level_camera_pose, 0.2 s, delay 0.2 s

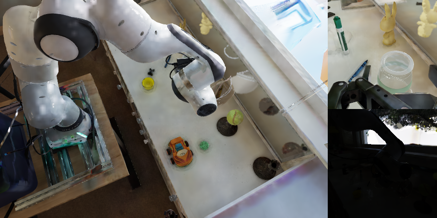R 116 763 583, -9 40 91, 99 -2 10, 87. Camera 877, 0 91 40, 100 0 0
R529691396491540591599498510087

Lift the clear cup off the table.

R528693393492543590600500509087
